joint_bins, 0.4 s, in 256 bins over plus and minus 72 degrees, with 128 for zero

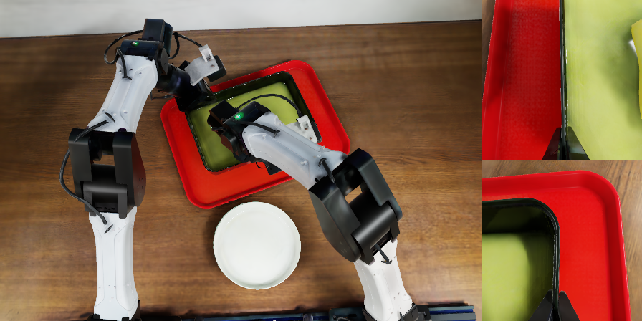R joints 37 125 94 -67 41 117, 376 -100 76, 31 -59 -75, -94 -31 -15, 3. L joints -8 142 125 -61 38 57, 502 78 81, 7 -63 -77, -93 -32 17, 3. Camera 26 25 889, 37 -1 -93, -4 -100 0

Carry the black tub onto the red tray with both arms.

127 133 123 138 128 126 0 128 133 125 136 128 128 0
